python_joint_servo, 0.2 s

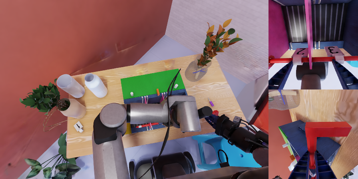R joints 44 -24 -7 -135 -61 38 -29, 259 -244 144, 73 29 -62, -65 1 -76, 12. L joints -84 24 -78 -104 75 85 -7, 262 -41 158, 3 0 -100, -2 -100 0, 95. Camera 199 138 895, 37 -2 -93, -19 -98 -5
right.servo_j([0.760, -0.412, -0.114, -2.359, -1.064, 0.667, -0.504])
right.gripper.move(0.012)
left.servo_j([-1.459, 0.420, -1.364, -1.810, 1.301, 1.489, -0.120])
left.gripper.move(0.095)

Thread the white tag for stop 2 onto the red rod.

right.servo_j([0.762, -0.380, -0.085, -2.373, -1.028, 0.669, -0.500])
right.gripper.move(0.000)
left.gripper.move(0.096)
